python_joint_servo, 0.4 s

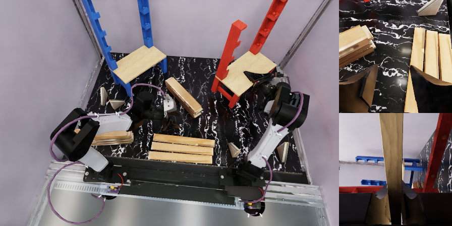R joints -25 120 53 74 -51 93, 474 -364 164, 90 43 7, 8 0 -100, 10. L joints -39 87 37 26 43 17, 231 -17 115, 9 -95 -30, -100 -9 0, 55. Camera -193 -1 899, 51 3 -86, 3 -100 -1
right.servo_j([-0.436, 2.102, 0.919, 1.289, -0.897, 1.624])
right.gripper.move(0.010)
left.servo_j([-0.674, 1.526, 0.641, 0.459, 0.759, 0.297])
left.gripper.move(0.055)

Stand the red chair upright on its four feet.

right.servo_j([-0.428, 2.171, 0.916, 1.377, -0.858, 1.631])
right.gripper.move(0.000)
left.gripper.move(0.056)
